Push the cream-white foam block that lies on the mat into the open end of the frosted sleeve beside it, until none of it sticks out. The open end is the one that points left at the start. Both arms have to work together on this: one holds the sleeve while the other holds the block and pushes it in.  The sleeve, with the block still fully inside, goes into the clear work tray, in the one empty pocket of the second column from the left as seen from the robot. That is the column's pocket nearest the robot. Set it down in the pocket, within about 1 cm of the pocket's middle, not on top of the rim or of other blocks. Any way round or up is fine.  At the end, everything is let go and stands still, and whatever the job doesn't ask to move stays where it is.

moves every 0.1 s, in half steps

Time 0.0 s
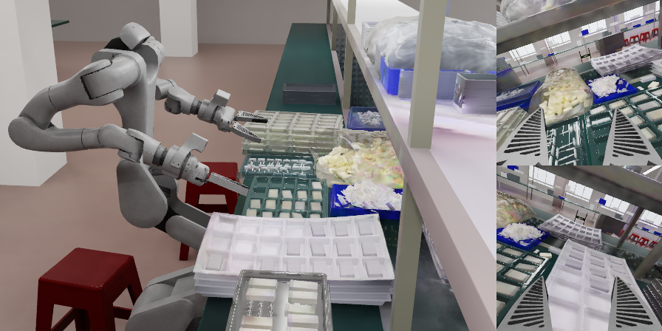C519 R501648631592537490502468405119e343613673 L516642760594532489480529406119e379586828

R517504510495490507500 L505502489508510495500
R534506521487480511500 L510504477515520490500
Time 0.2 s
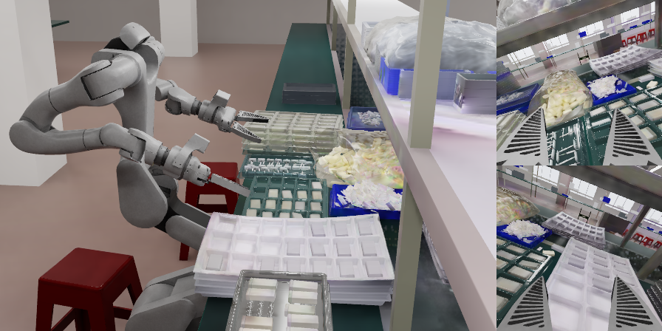C519 R502650633591540493508466406119e345617669 L517642759594530486476533409119e381585829

R568502535476466519484 L516510458525536485487
R590504549468454525484 L522512443534550480487e525500509
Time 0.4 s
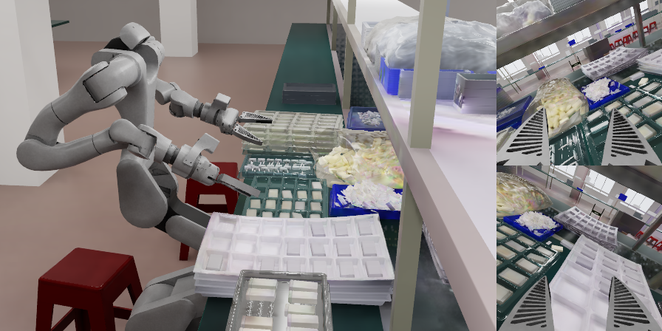C519 R508653637587549502524460412105e355630654 L519643754593526475465544417108e384584831

R608494553464446526482 L522516437538554478485e527512509
R614490551462444524490 L529510447538552476491
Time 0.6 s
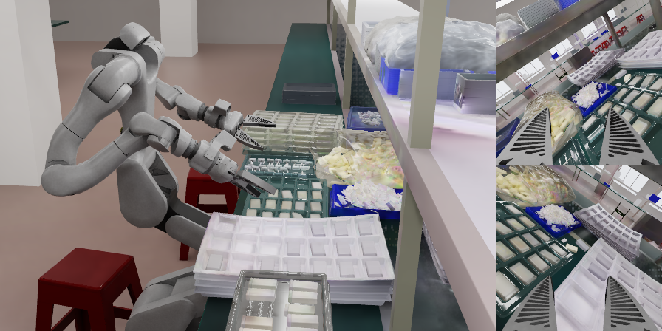C519 R517655645580559513546456423093e377641630 L521644748589523460455557432098e387584832

R617488540458446524483 L530508441538554476486
R616488532458448524488e769428340 L527510435538554476491e574514516
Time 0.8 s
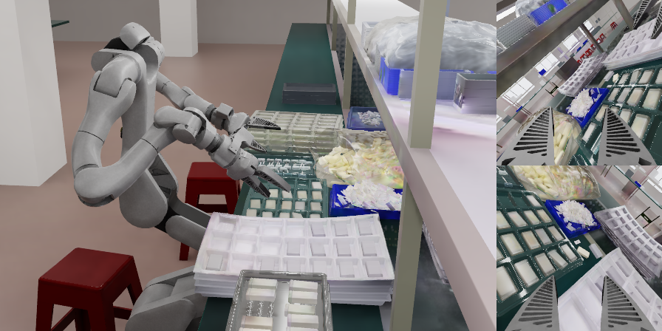C519 R526657651570569521564453439081e403639611 L523646742582523447448570450089e395584834

R619486526458448524483e752394388 L527508435540556474487e582514512
R625482527458446524489e740374427 L532502440538554474491
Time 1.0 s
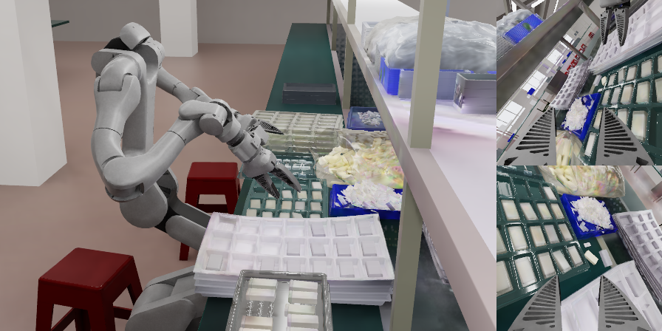C519 R533660657558577524578455457069e423632602 L526647736572524435447580471079e404585835

R634478528456444527483e734364468 L532502438538554474486
R642476532455440529489e735342500 L527506435540556474491
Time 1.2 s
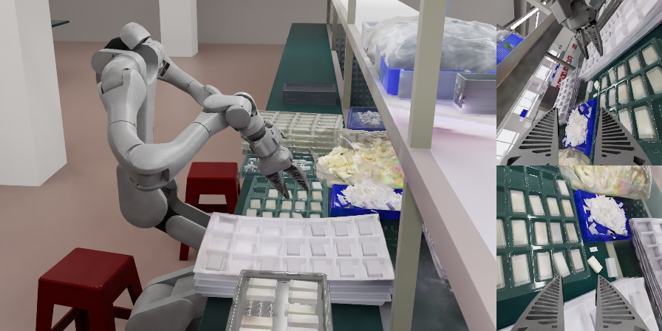C519 R541663661547585525587459474057e440623600 L529648730561528426451587492070e416582836

R648478533451434531483e734314528 L527506435542558474486
R656476534449430531489e732290567 L527508435542558474491e642452471
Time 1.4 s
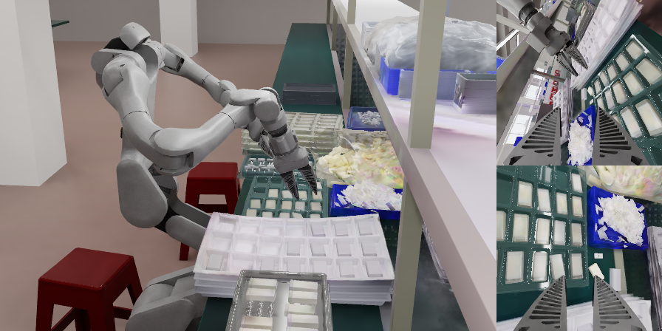C519 R548666666534591523594466493045e455613602 L530651723548534419457590512060e429578834

R659500504449430531495e705304599 L528508437542558474486e622498475
R660522473449430529500e682330644 L548486437543562465491e604586477
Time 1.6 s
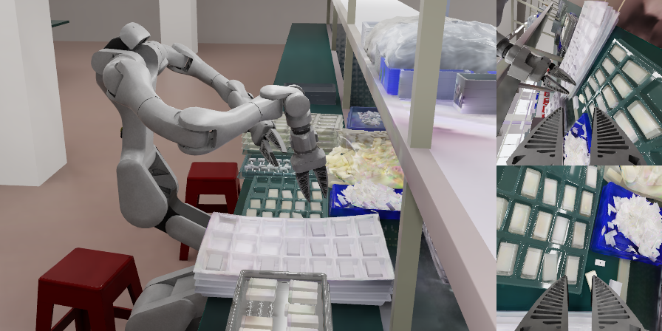C519 R554669668524595520596474509043e466605606 L529655720541538417460589522053e436578833

R636536458456442523500e636380647 L564488419540558464492e609632467
R608548453463454516500e600424651 L571496386538558464500e633652444
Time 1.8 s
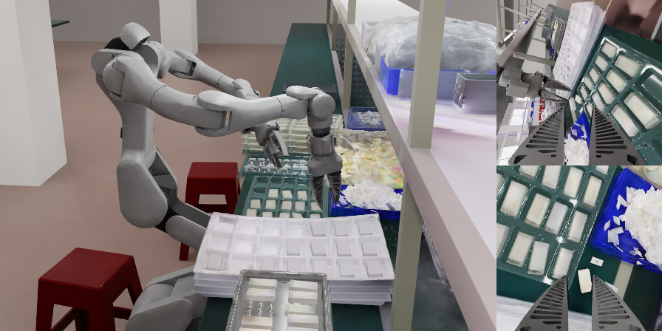C519 R565676666513599511595485528043e478596618 L531658719534544417467588533046e439585832

R576540458475470509500e562454612 L565494371531550469500e632636438
R548532475486482501500e533476569 L558488365521542472500e626608435
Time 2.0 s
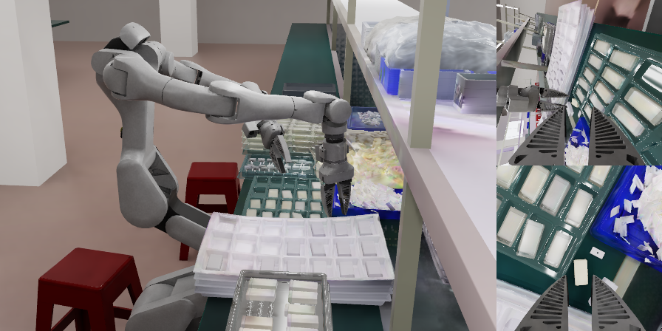C519 R571681661509600504592490537043e483592627 L534661713528549417474587543045e445595829

R526506497498494498500 L547472391514530476500e599566448
R506500503 L536456438504514483500e555524470
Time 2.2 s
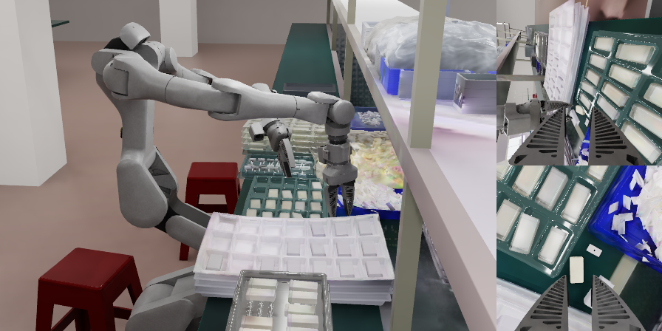C519 R572681661509599504592490539043e484592629 L537660704523551417483586548045e453601825

R502498504 L518472482499504494500
R500498504 L504496498
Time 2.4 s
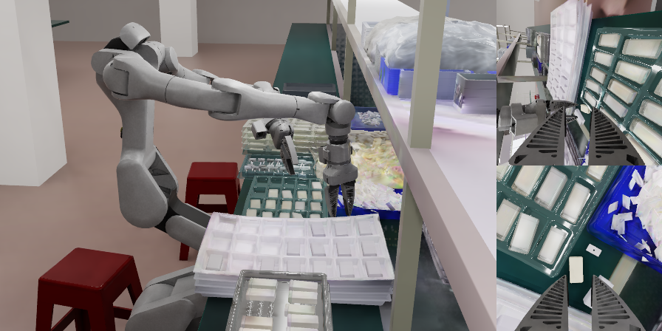C519 R573681661509599504592490539043e484592630 L539657702524550417486586548045e455601824

R500498504 L502500498
hold
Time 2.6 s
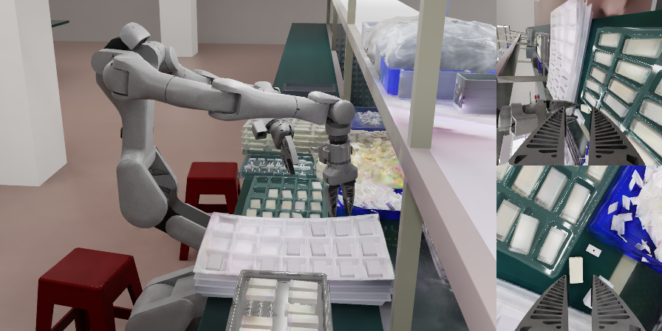C519 R573681661509599504592490539043e484592630 L539657702524550417486587548045e455601824

hold
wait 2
R496510500500498500500
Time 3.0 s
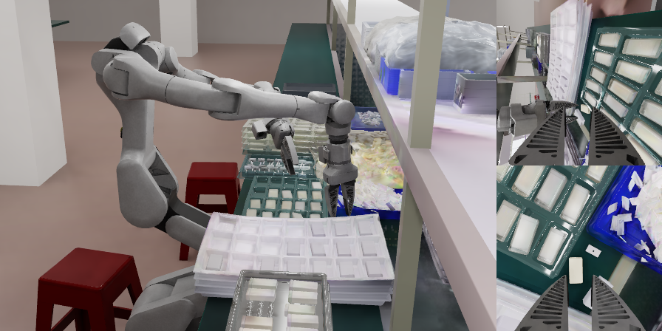C519 R573681662509599504592490539043e484592630 L539657702523550417486586548045e455601824

R492522503
R490532501498498500500
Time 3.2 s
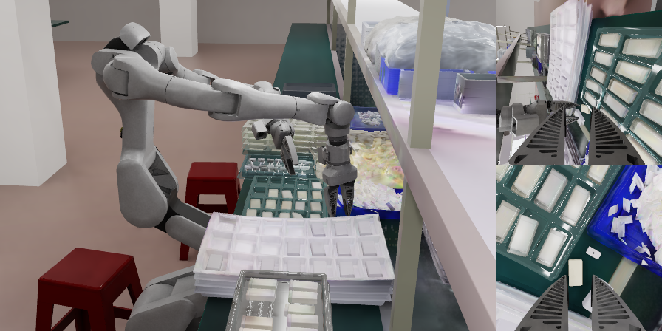C519 R572683663510599504591489540043e484592629 L539657702523550417486586548045e455601824

R490534497e497498490
R494530497e499494492
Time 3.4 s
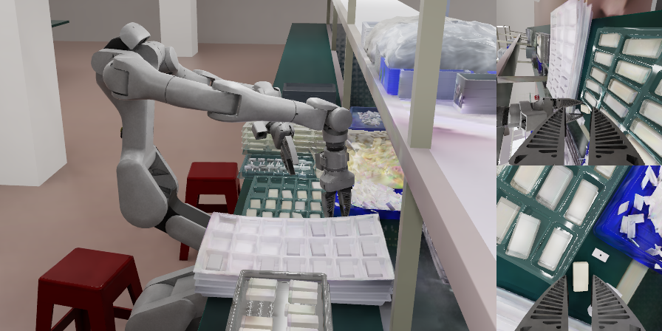C519 R570687662508600504591491540043e483593629 L539657702523550417486586548045e455601824

R506512499
R504512500
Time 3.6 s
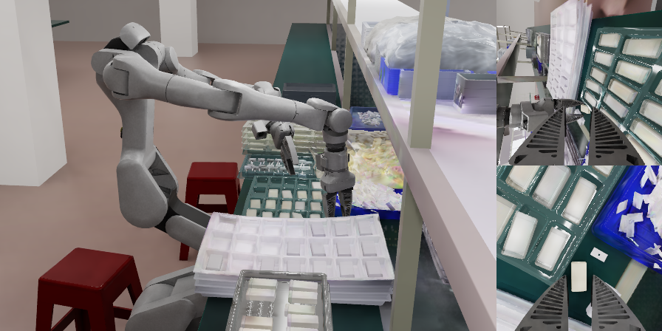C519 R571688662510599504591490540043e484592629 L539657702523550417486586548045e455601824

R500518500
R496518498500498500489
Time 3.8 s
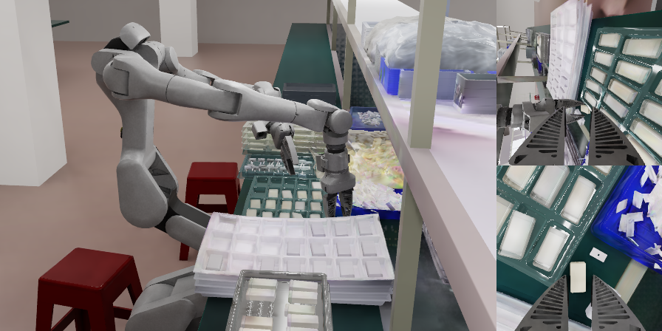C519 R572689662510599504591489540040e484592630 L539657702523550417486586548045e455601824

R496514498500498500489e501492494
R496510496500500500481e502490496
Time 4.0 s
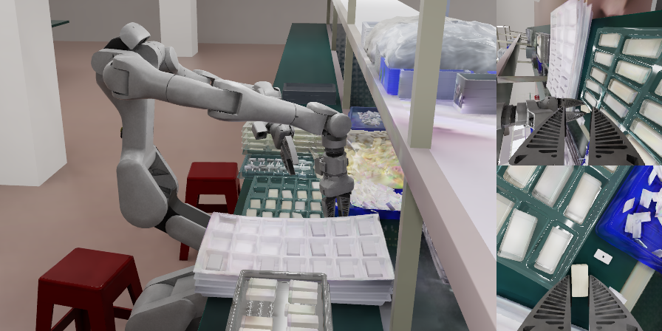C519 R570691662509600504591490541029e483592629 L539657702523550417486586548045e455601824

R506494499500500498487
R500500500500500500491
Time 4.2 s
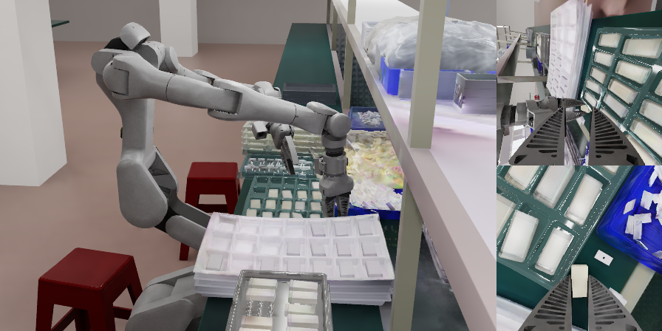C519 R570691662509600504591490541027e483592629 L539657702523550417486586548045e455601824

R500500500500500500491
R500500500500500500491
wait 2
R502488500
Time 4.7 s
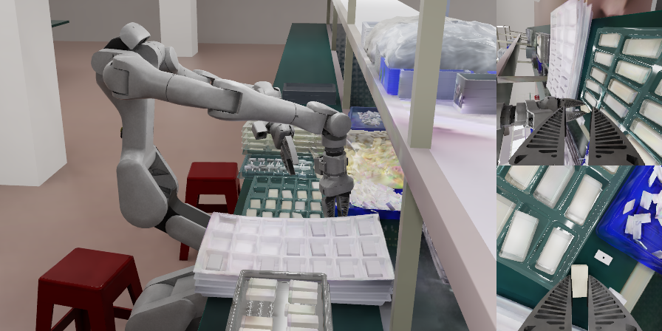C519 R570691662509600504591490541027e484592629 L539657702523550417486586548045e455601824

R506474499
R504438500
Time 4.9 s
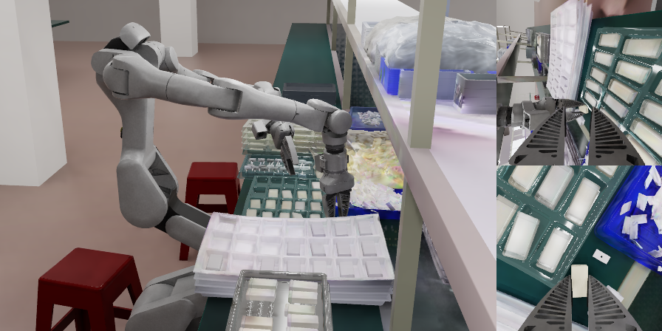C519 R570687663508600504591491541027e484590628 L539657702523550417486586548045e455601824

R498410500
R469410531517506504490
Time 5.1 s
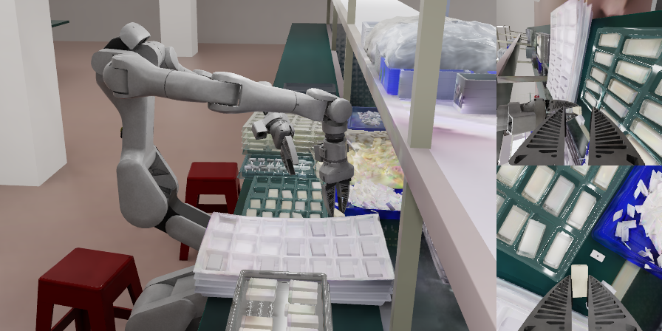C519 R568678665508599507591490541027e484585625 L539657702523550417486586548045e455601824

R440422560531510511490e481450434
R421446569540512514490e470468427
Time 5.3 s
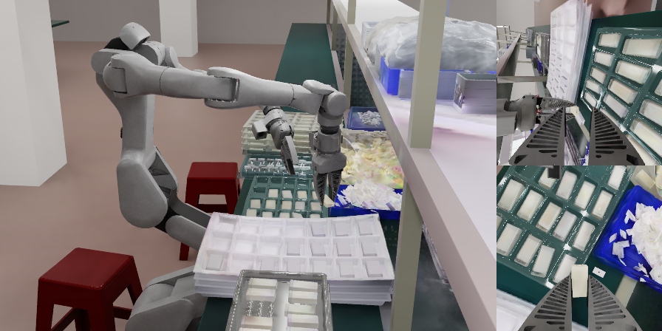C519 R560672673503598520593490536027e482582618 L539657702523550417486586548045e455601824

R421454574542514514490
R421470570540514514490
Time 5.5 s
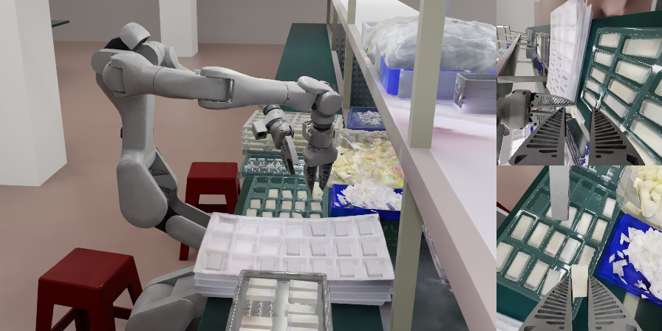C519 R555667680500595532594489532027e479581613 L539657702523550417486586548045e455601824

R424482564536512514490
R442490544525508511490
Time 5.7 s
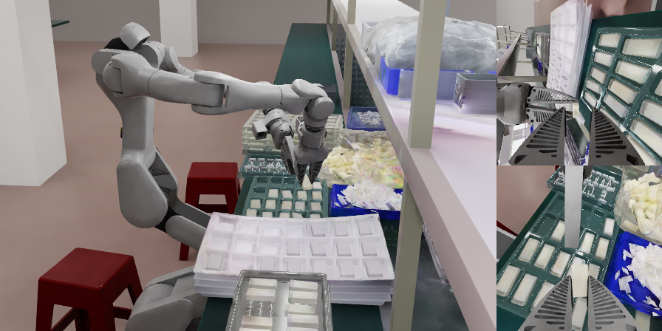C519 R546664689497589546596490526027e475583607 L539657702523550417486586548045e455601824

R462496526517506508490
R481502512508504503490
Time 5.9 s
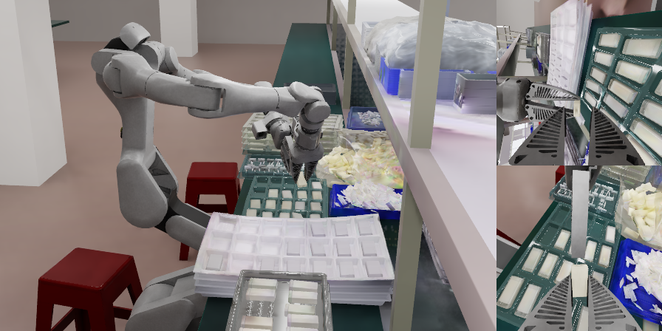C519 R543663691496586550597491524027e473584605 L539657702523550417486586548045e455601824

R492506499e497494494
R498504498e502492500
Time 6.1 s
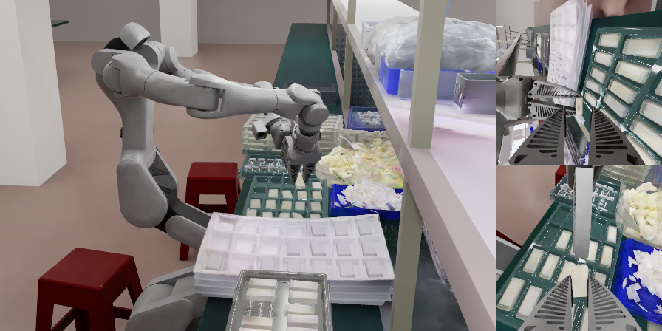C519 R542664691496586551597491523027e472584604 L539657702523550417486586548045e455601824

R504498498
R502498500
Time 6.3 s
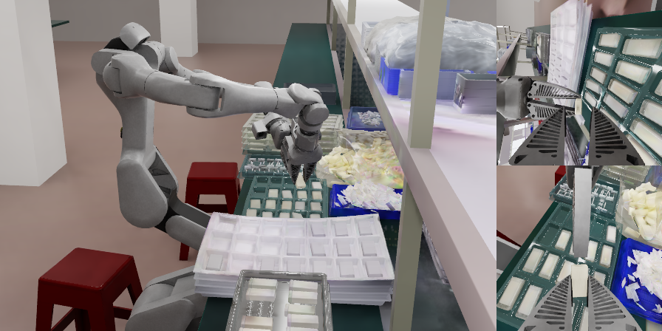C519 R542664691496586551597491523027e472583604 L539657702523550417486586548045e455601824

hold
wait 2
L503506490498498498488
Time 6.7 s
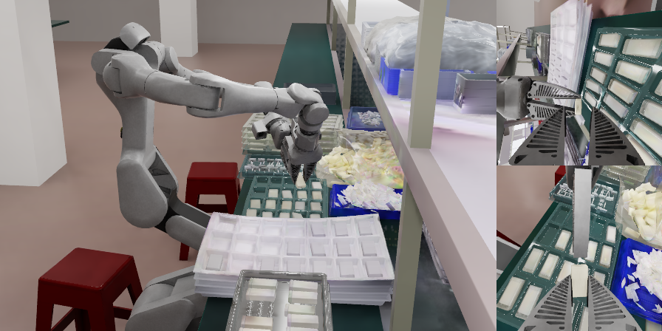C519 R542664691496586551597491523027e472583604 L539657702524550417486587548041e455602824

L508510479496498498488
L507512475496498498490
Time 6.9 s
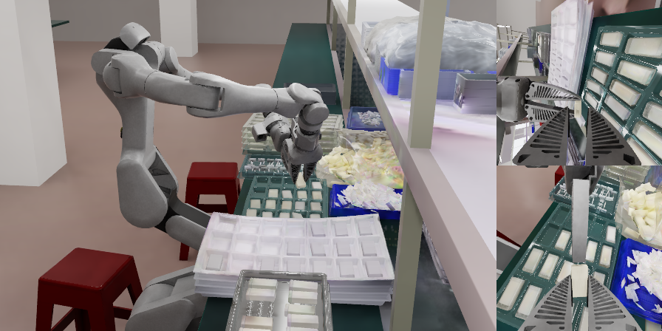C519 R542664691496586551597491523027e472583604 L539659700524549416486587547031e456604823

L510510479
L510508481500498500494
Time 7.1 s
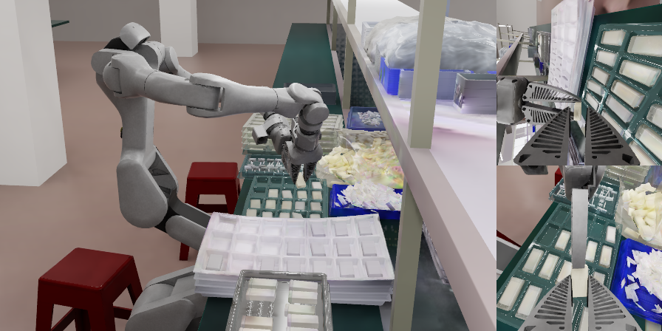C519 R542664691496586551597491523027e472583604 L540660697524548416486587546027e456605822

L510508483
L509506489500500498491
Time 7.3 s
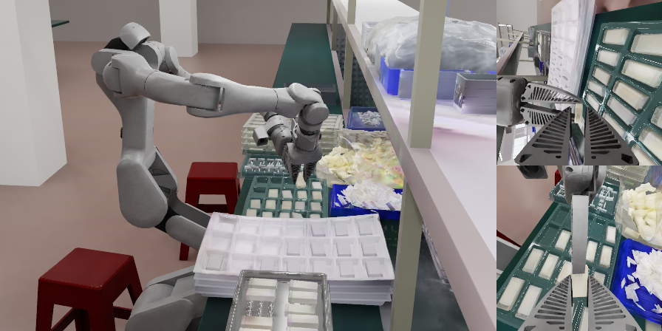C519 R542664691496586551597491523027e472583604 L541661696524549416486587546023e457606821

L506504495500500498493
L504500498500500498486
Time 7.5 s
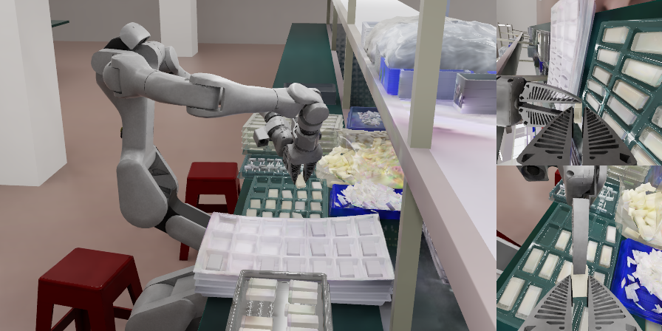C519 R542664691496586551597491523027e472583604 L541661695524548416486587546015e458607820

L502500500500500498489
L502500500500500500494
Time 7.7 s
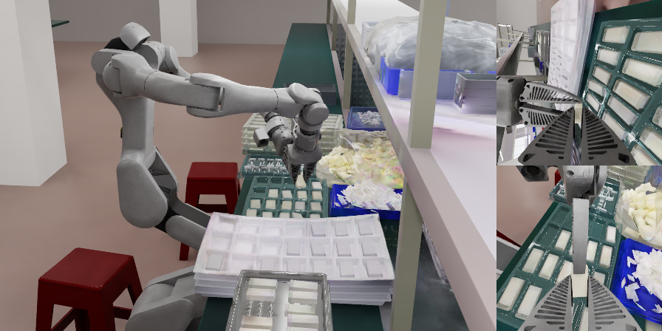C519 R542664691496586551597491523027e472583604 L541661695525548416486588546012e458607820

L502500500500500500495
L502500500500500500495
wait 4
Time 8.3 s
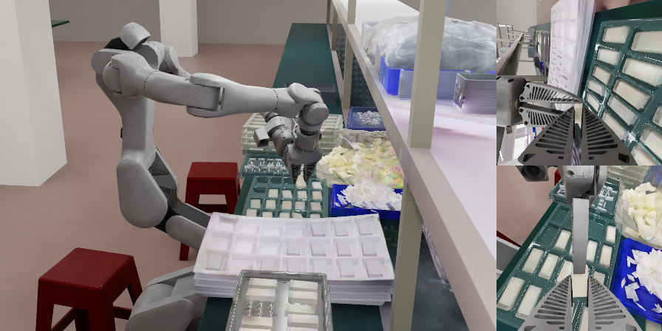C519 R542664691496586551597491523027e472583604 L541661695524548416486588546012e458607820

R500500500500500500519
R500498500500500500519
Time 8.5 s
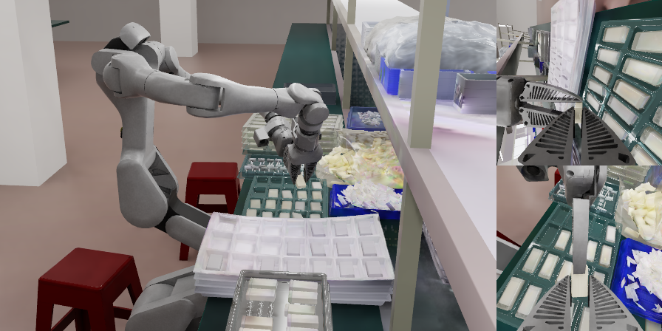C519 R542664691496586551597491523032e472583604 L541661695524548416486588546012e458607820

R502486480500500500517
R506476459500500500506
